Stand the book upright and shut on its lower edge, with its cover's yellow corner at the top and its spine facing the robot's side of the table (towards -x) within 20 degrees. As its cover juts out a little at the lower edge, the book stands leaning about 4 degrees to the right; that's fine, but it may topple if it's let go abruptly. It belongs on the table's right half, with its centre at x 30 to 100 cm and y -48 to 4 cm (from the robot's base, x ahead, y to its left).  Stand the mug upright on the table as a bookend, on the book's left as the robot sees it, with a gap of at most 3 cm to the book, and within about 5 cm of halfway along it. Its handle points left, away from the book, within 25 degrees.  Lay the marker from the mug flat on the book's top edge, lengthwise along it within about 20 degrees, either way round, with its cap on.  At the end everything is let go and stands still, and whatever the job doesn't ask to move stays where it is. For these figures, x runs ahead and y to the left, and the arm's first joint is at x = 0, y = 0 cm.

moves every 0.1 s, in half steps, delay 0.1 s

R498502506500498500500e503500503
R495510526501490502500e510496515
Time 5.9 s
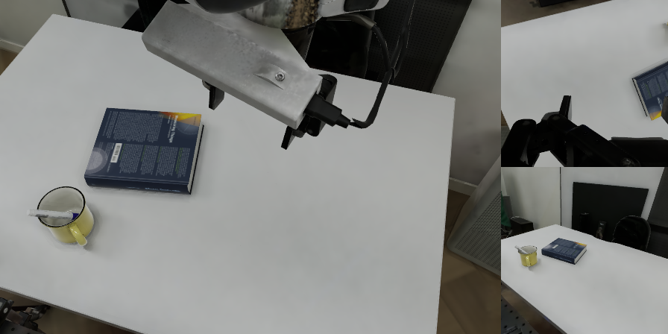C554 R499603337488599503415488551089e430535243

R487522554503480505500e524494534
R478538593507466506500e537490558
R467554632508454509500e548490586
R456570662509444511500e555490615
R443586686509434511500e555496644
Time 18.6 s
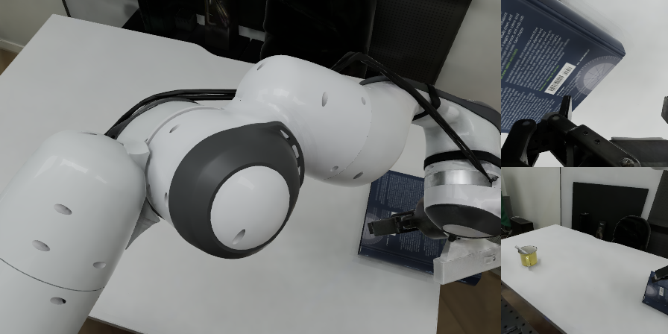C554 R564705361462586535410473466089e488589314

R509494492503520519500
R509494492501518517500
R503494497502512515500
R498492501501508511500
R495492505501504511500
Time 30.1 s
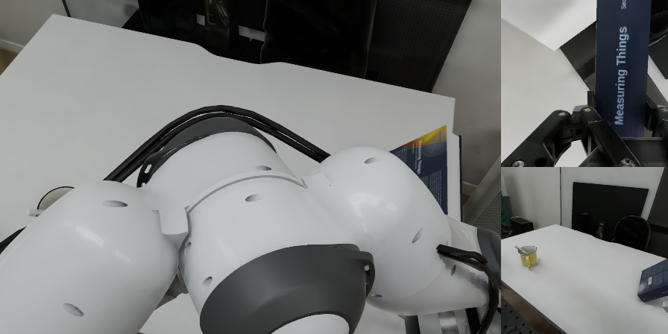C554 R583686358514524596421444525046e497578293

R400478532457484453490
R406486530460486457490
R425492524467490464490
R440498520473492470490
R455502518479496473490
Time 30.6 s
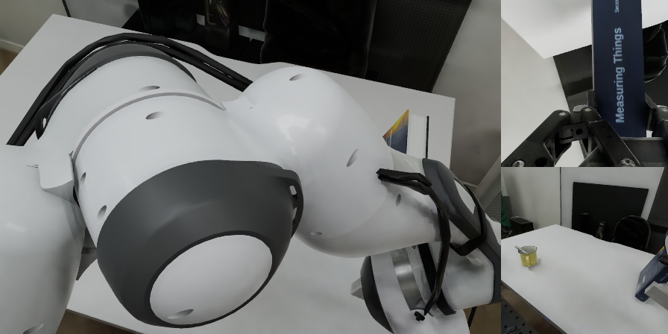C554 R567682362514539591408471527045e483563297

R467504515484498477490
R475506514487500482490
R482506512488500484490
R488506511489500487490
R490506512491500487490
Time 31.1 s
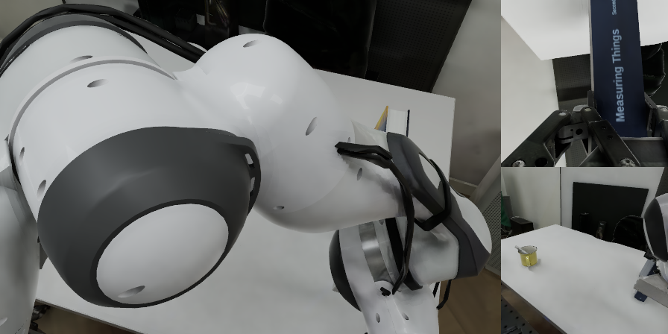C554 R559681364518545588405485527045e477557297

R490506512493500488490
R493506510493500488490
R499506510494500492490e488500513
R502506509495500495490e492504514
R506506508495500495490
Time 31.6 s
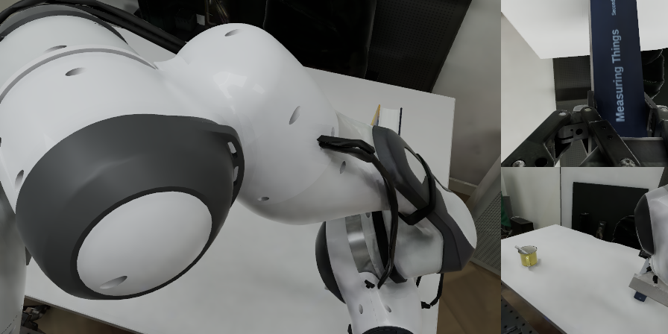C554 R557681365520546586404490527045e474556298

R506506508
R508506509
R508506509
R509506507
R509506507
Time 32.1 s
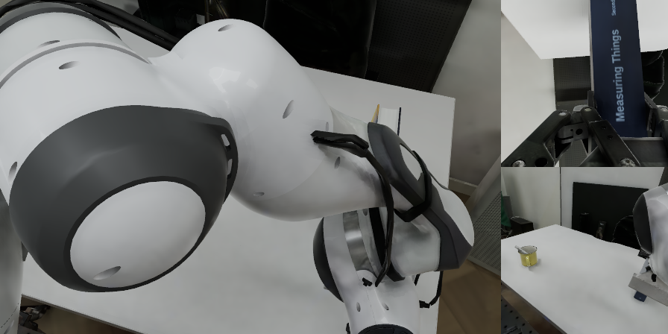C554 R556681365520546586404491527045e473556298

R509506507
R509506507
R509506507
R509506507
R509506507
R505504505497500497540
R503502505497500497540
R503502505497500497540
R503498505499500498536
R506494502501500498528
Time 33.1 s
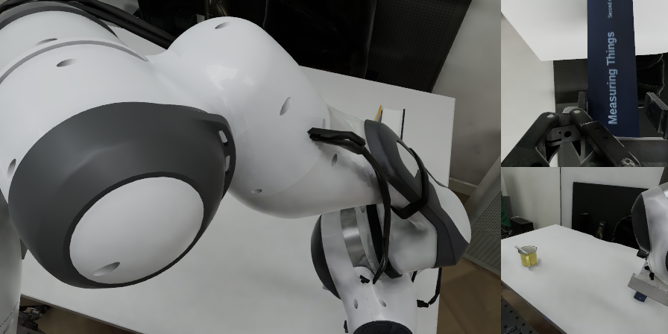C554 R555682365521548585404492527065e473556299

R510492501501502498519
R509466484502502499511
R505442468
R499418454
R491402445
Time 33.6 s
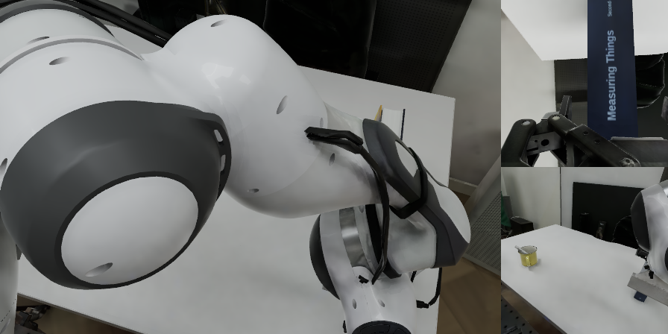C554 R556680363522548585404493528089e472554297

R481398443
R474398445501500504500
R456420458497500510500
R439440472496502515500
R418466489492502521500
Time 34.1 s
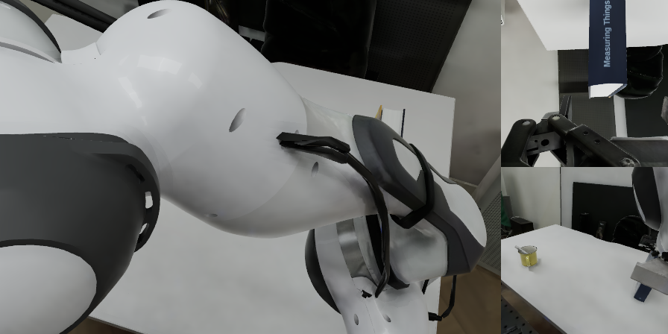C554 R553667355523549584404494529089e464545287

R404484502491502524500
R397496510489502526500
R397500512489504526500
R399500513487504525500
R401496511487504525500
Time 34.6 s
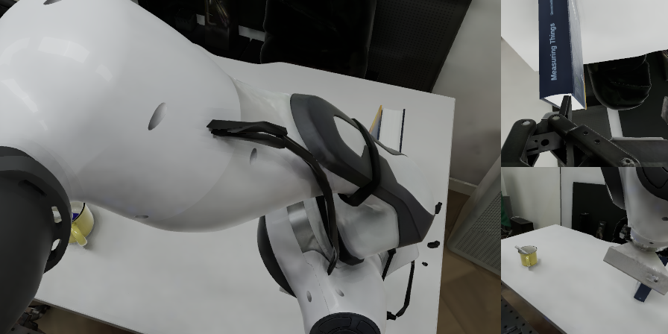C554 R537667355518557580407484532089e456539281

R404494510487506525500
R406494511487506525500
R406494511485508525500
R407496511485508525500
R407496513483508524500
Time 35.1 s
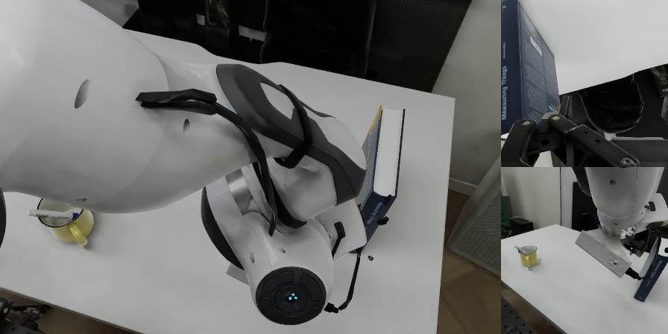C554 R518671357512568573411474538089e449537278

R409496514483508524500
R409496514483508524500
R410496516483508522500
R410498516481510522500
R410498516479510521500
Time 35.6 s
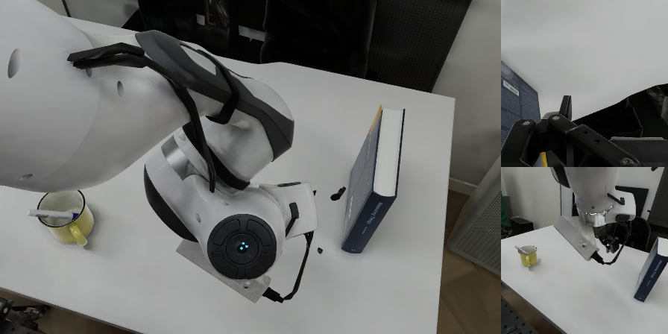C554 R500674359504578563417467546089e443535276

R408500516479510521500
R410500516479512521500
R410500516479512521500
R410502516478512521500
R408502517478514521500
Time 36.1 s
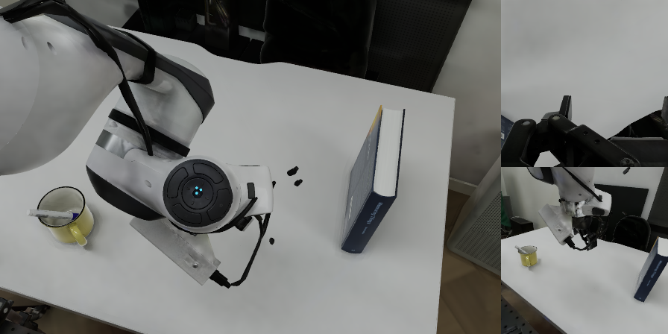C554 R482677361496586551424465555089e439535276

R408504517478514521500
R406504517476514518500
R406506515476516518500
R407506513476516518500
R405506513476516518500
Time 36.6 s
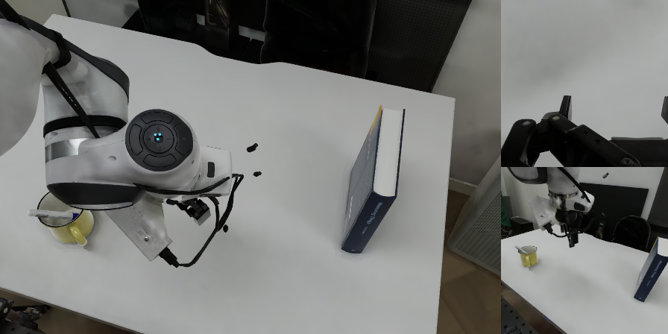C554 R465679364489592537432466565089e436535277

R405508513474516518500
R401512511474516520500
R399514511472516519500
R399518511470516518500
R401520513470516518500
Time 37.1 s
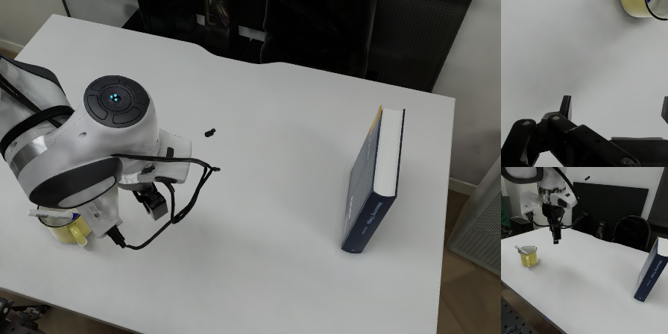C554 R445681365483596523441471575089e433535278

R401522518470518518500
R402522522468518518500
R402524524468516516500
R403524527468516516500
R402526524467516514500
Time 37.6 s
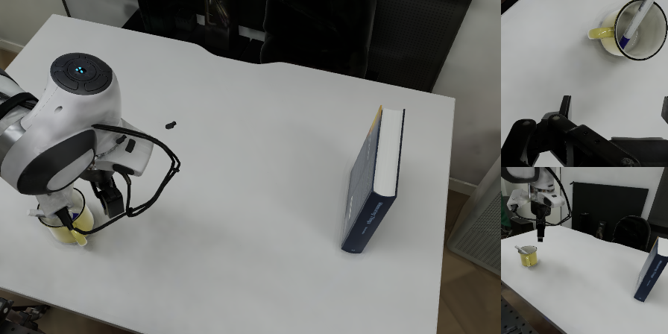C554 R429684366477597512449478583089e432536282

R402526524468518512500
R402526524468518512500
R408524524468516510500e480526565
R419522521471514508500e479526560
R434520521476514506500
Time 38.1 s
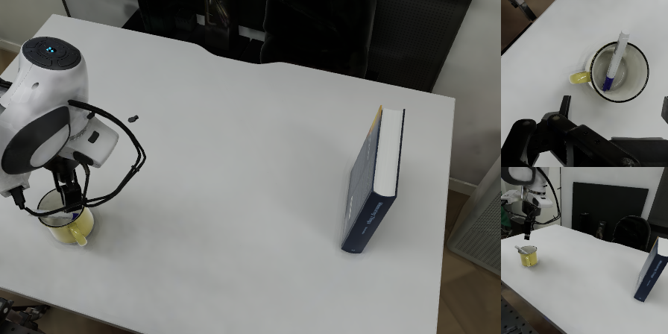C554 R411687369472596500457487589089e429538289

R458516517480510505500
R469514514482510505500
R474512511482510505500
R476510512482510503500
R474508511482508503500
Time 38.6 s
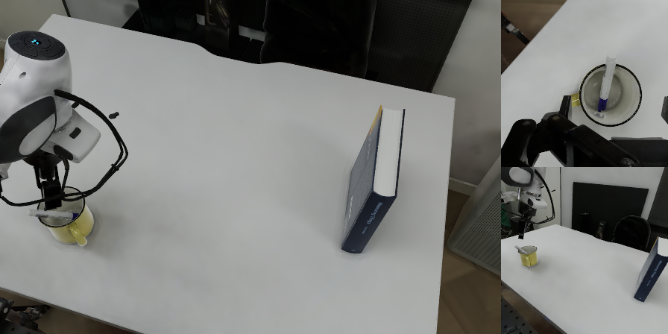C554 R403689370470595495460492591089e427541294

R474508509484508504500
R476508510484508504500
R479510509485508502500
R479508509485508502500
R483508508487506502500
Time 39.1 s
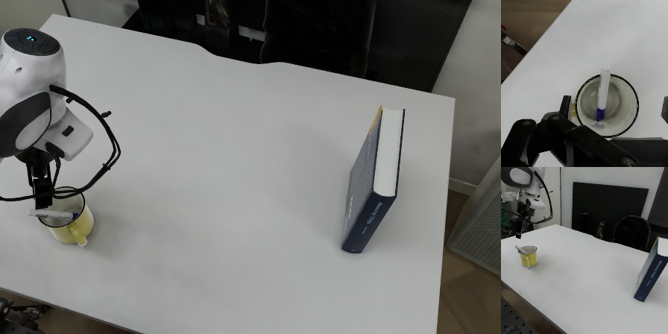C554 R399689371469595492463495593089e426542296

R488506507487504502500
R494504507489504503500
R496504505489504501500
R496504505489504501500
R496504505489504501500
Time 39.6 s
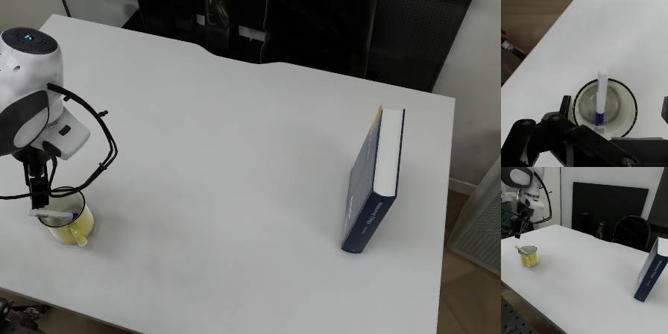C554 R397690371468594491463497593089e425543298

R498504506491504502500
R503504505494502500500
R506504502
R504502499
hold
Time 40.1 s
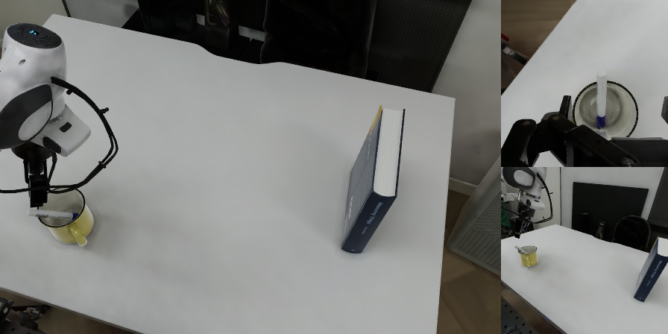C554 R397691372467594488465500594089e425543299

hold
R501496498
R501496498
R499496498
R499496498
R499496498
R499496498
R499496498
R490524493502496501500
R481552486502492501500
R483554487502492501500
R479576486502490501500
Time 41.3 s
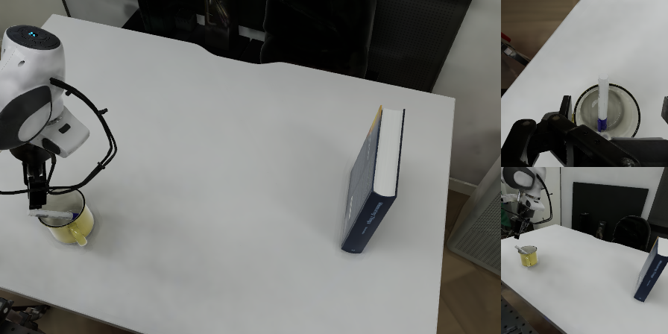C554 R396692371468594486463501593089e425544301

R479590488502490501500
R481576495504492501500
R484568499
R485556508
R488540513506500502460
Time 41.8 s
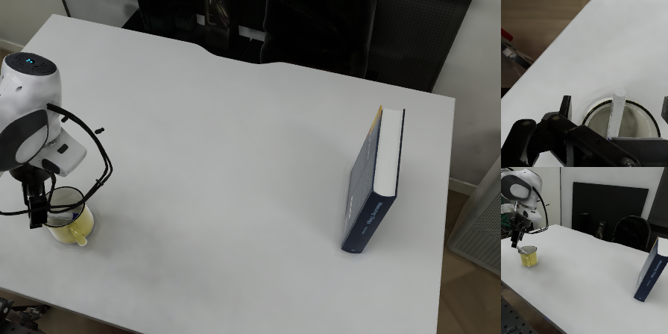C554 R393703367469594483458503591089e423549307

R492528514506502502460
R496520513506502502460
R496516513506502502460
R497514512506500502460
R497516512506500502460
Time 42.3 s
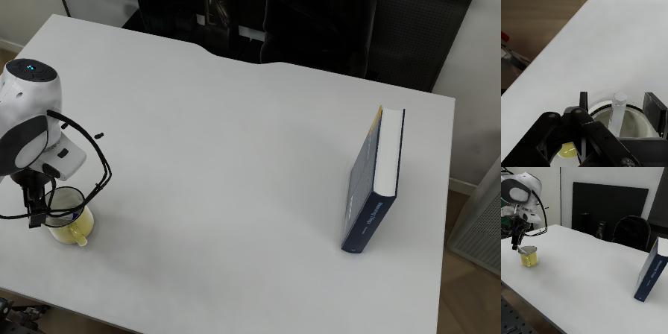C554 R392705367469593484458502591054e423550309

R498514508504500501460
R498512506502500501460
R499508504501500498469
R497504503501500498478
R498500501501500498485
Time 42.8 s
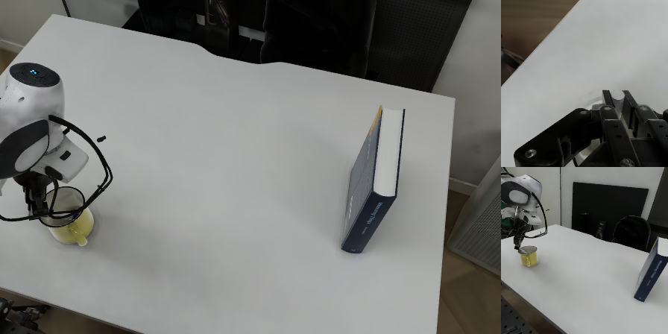C554 R392707368468594485458500591015e422551311

R501500498500500500485
R501500496500500500485
hold
R503500497
R503500497
R503500497
R497456495
R493414494
R490372491
R490340485
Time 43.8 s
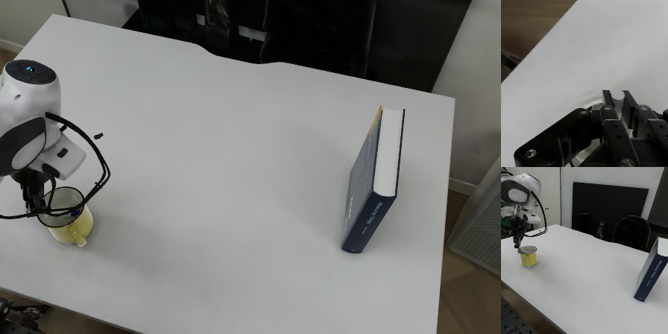C554 R390704370468594486458499591015e422550308

R504334478
R516342471499500496490
R549384468502496492490
R575420469505492491490
R597454472507490490490
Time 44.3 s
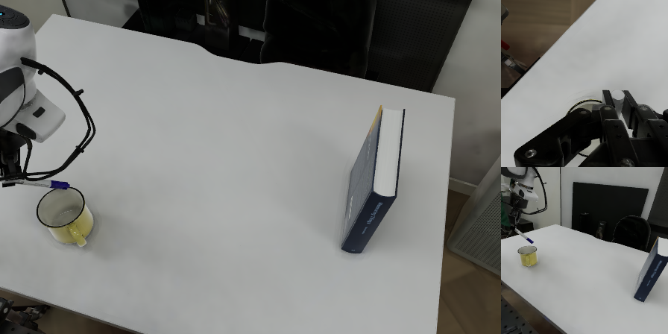C554 R390680371467594488457496590015e425540292

R609470475509488490490
R612476478511486491490
R614476480513484491490
R611474484513484491490
R610474485515484490490
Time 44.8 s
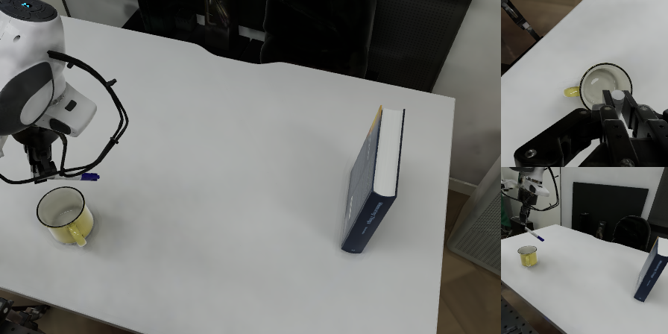C554 R407677370471595492451492587015e429537285

R610474487515484490490
R610474487516482488490
R608474487516482488490
R608474487516484488490
R606474486516484488490
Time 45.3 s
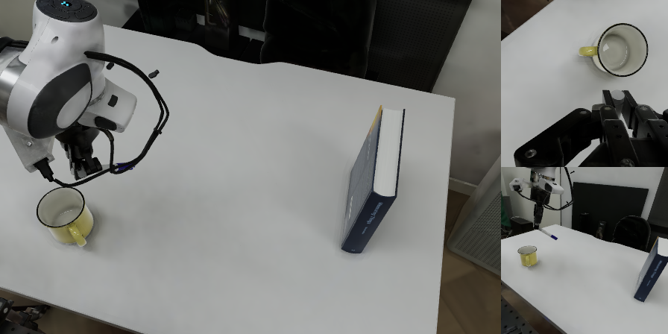C554 R425674371476597498443487581015e432536281

R608474487516484488490
R606474486516482488490
R606476486514482487490
R606476486514482487490
R605476488515484485490
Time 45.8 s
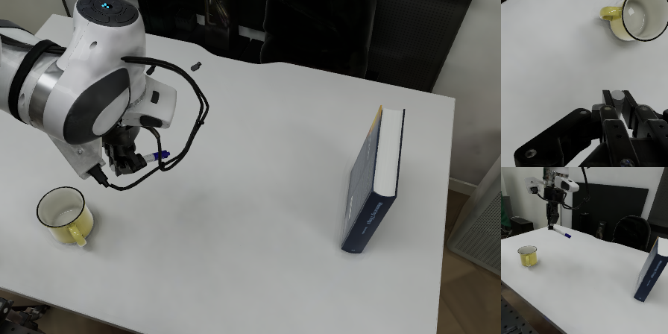C554 R445672372481598506434483573015e435535277

R603476488515484485490
R603476488515484485490
R601476487514482487490
R601476487514482487490
R603474490512482487490
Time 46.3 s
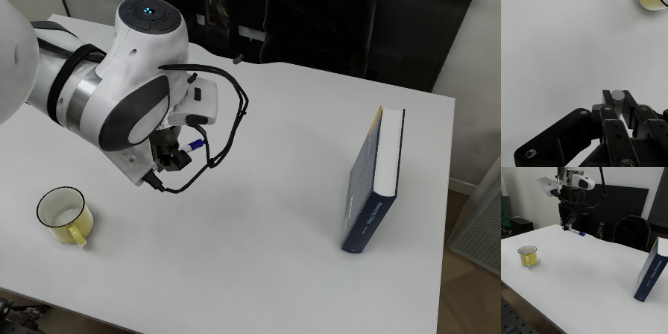C554 R461670372486598512428481567015e437535276

R602474492513484485490
R603472496513484485490
R602472498513482485490
R604474498513482485490
R606476501513482485490
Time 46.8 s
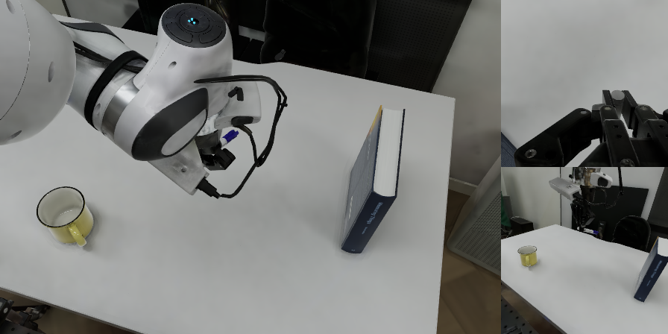C554 R479667371492598519421482558015e440535275

R605478503510484486490
R604480507510484486490
R606484509510484486490
R607486510510484486490
R607488510510486486490
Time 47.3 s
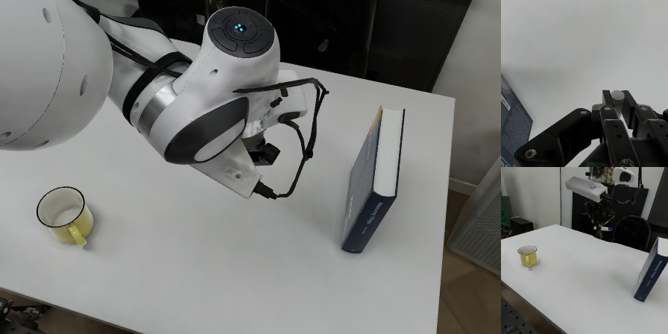C554 R498663371497596526413485548015e442535276

R609488510510486486490
R609486510509486484490
R609486510509484484490
R609486510509484484490
R609486510508484486490
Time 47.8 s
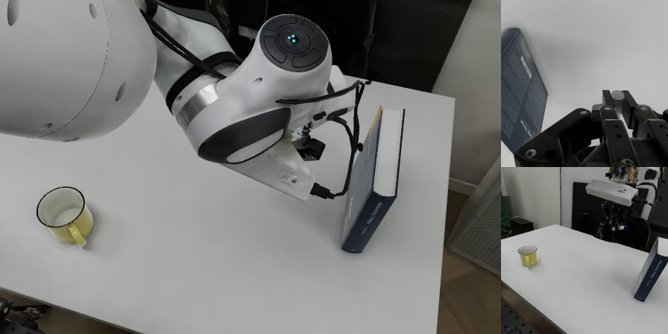C554 R514661372502595532409488540015e445537280

R612486509509486484490
R612486509507486483490e520520547
R612488509506486485490e521522550
R609488510506486485490
R603494511506486487490
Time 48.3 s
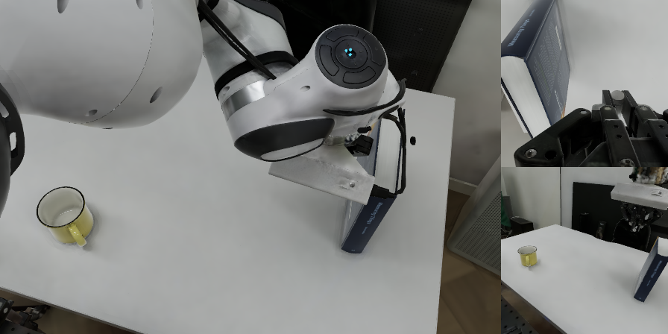C554 R532659372508592538406495533015e449539286

R600502507505486491490
R600514499504490495490
R598522492501492498490
R574520494
R563522497
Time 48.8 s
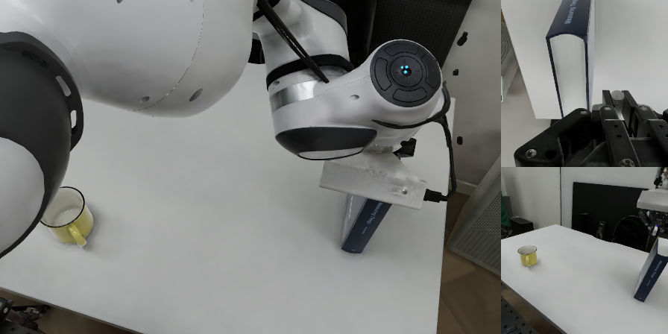C554 R549660371512591541404500527015e454544294

R550522500
R546522500
R539518501
R530518502
R522518504
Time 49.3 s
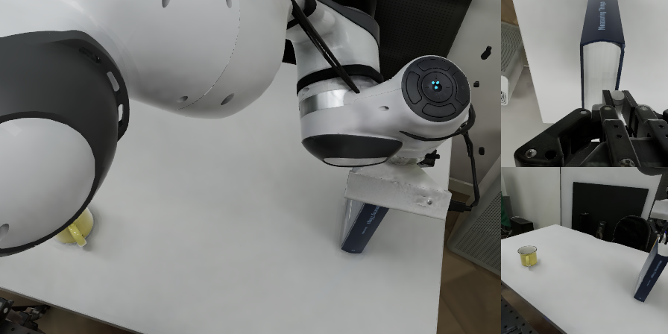C554 R556665370512591540404501527015e458548299

R515518504
R513518504
R514516502
R514514502
R514510502
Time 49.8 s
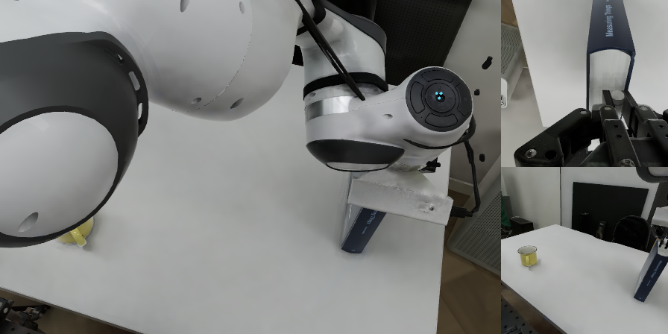C554 R558669370511591540404500526015e460550301

R514506502
R512500503
R512498503
R512496503
R510496503
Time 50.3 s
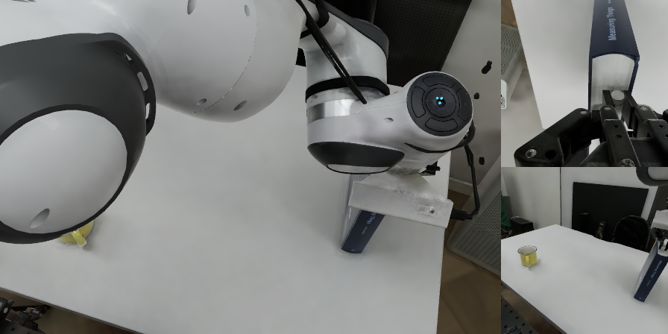C554 R558670370511591540403500526015e461551302

R510496501
R506498500
hold
hold
R498500501
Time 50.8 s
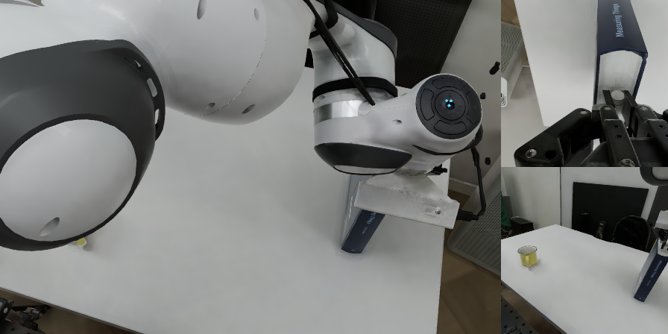C554 R560670370511591541403500526015e462551301

R498500501
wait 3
R500504500
R502506501
R502506501
R502506501
R502502501501500498514
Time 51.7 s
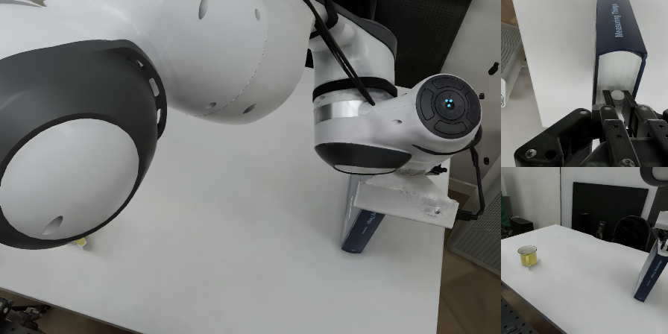C554 R560670370510591541403499526015e462551301

R502500501501500498514
R502498501501500498514
R502496501501500498507
R497470489501500498506
R494444476500500500506
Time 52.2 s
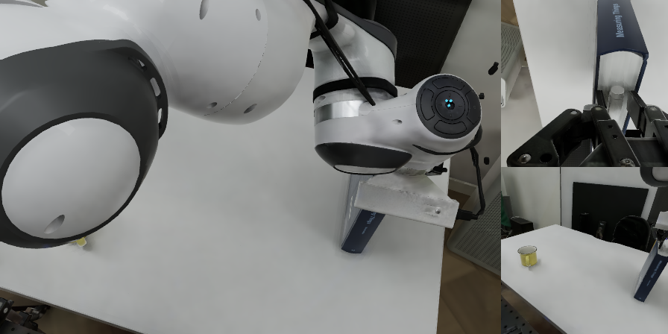C554 R560670370510591541403500525030e462551301

R483430466501500498512
R468422460498500499507
R433444464494498498520
R406470473490498497515
R387496480487496494527
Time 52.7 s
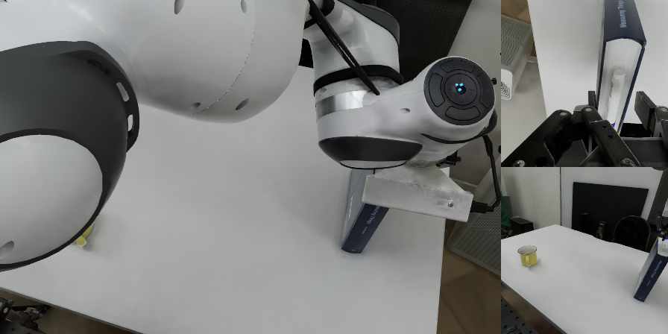C554 R558661368512591540403503523053e458546296

R382512485486496492519
R380518485486496490528
R384518484487498488524
R387514482487498488518
R387512482488498490509
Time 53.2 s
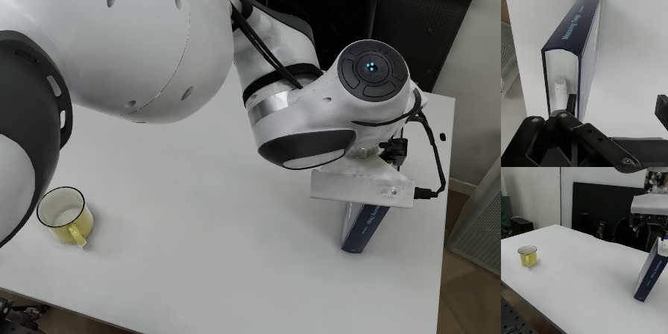C554 R542665369516593533402510519083e451542293

R388512485490496491500
R388512485490496493500
R390512485491496493500
R389512487491496493500
R389512487493496494500
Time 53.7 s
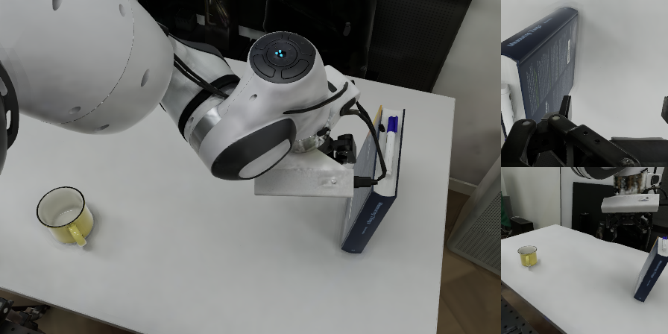C554 R524669370521595525403518513089e445540290

R387514489493498496500
R386514491494498498500
R386516493496498501500
R388516493497496503500
R388516493496496505500
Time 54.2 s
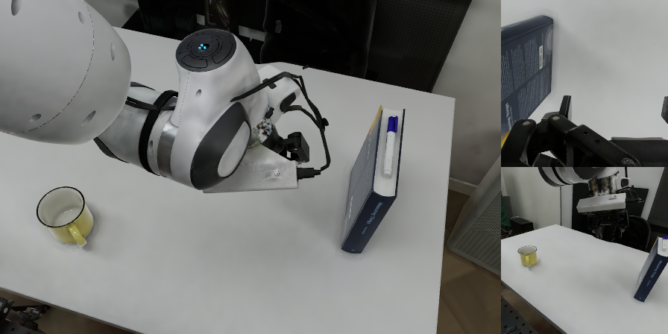C554 R507673370524595518403523508089e441538287

R388516491495496505500
R388516491494496507500
R387518489493496509500
R387518487493496510500
R387518489493496510500
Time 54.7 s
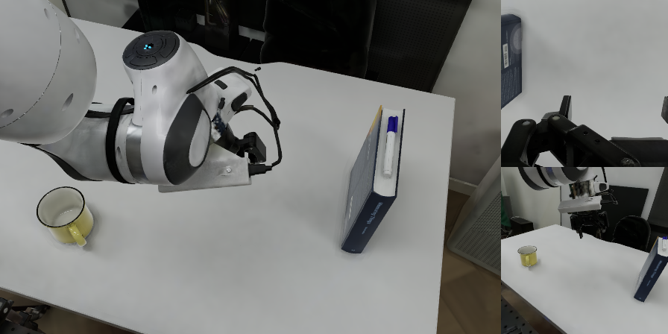C554 R489677372522596515402522504089e438538287

R387518489492496512500
R387516489492498512500
R387518489492498514500
R387518489494498515500
R387520489493498517500
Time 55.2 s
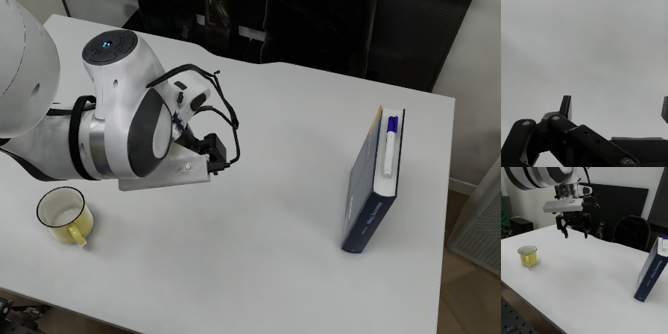C554 R471681374517598512401517499089e435538288

R389522487493496517500
R394524486493494517500
R398526488493494517500
R399528488493492517500
R399528490493492519500
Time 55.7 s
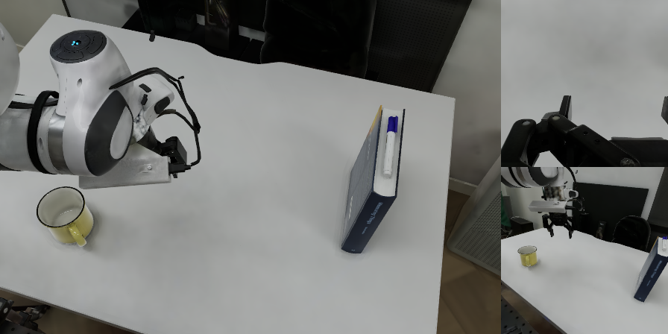C554 R452685375507599510400507496089e431538289

R400528493493492519500e466508517
R402526495495492519500e465510519
R404526500495492517500
R434518500497494512500
R439518501497494512500
